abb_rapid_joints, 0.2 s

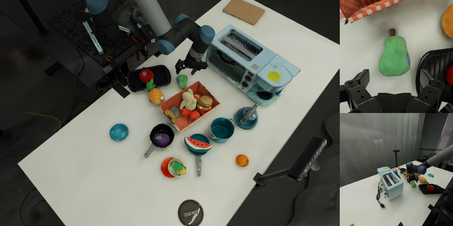R joints -178 -58 107 -128 -103 41, 530 100 84, -18 -23 -96, -58 -76 29, 82. Camera 963 -518 1066, -30 34 -89, 75 67 0
MoveAbsJ [-177.7,-57.6,107.1,-128.2,-102.9,40.9], vmax, fine, tool0;
g_MoveTo 81.8;

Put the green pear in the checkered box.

MoveAbsJ [-179.3,-57.5,110.5,-134.5,-100.8,38.7], vmax, fine, tool0;
g_MoveTo 81.5;
